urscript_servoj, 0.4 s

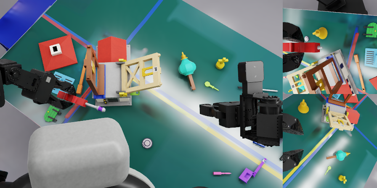R joints -72 -109 51 -134 -154 63 -39, 289 -297 334, 35 27 -90, 21 -96 -20, 34. L joints 10 139 13 -142 -111 -10 30, 300 122 288, 3 -41 -91, 95 -28 16, 22. Camera 78 -111 1114, 29 2 -96, 6 -100 0
servoj([-1.2552, -1.9062, 0.8929, -2.3339, -2.6964, 1.1063, -0.6751]) # right
rq_move(161) # right
servoj([0.1788, 2.4230, 0.2346, -2.4768, -1.9384, -0.1759, 0.5239]) # left
rq_move(195) # left

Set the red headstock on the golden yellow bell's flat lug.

rq_move(159) # right
servoj([0.5675, 2.7865, 0.4520, -2.4282, -1.5477, -0.2045, 0.1054]) # left
rq_move(255) # left
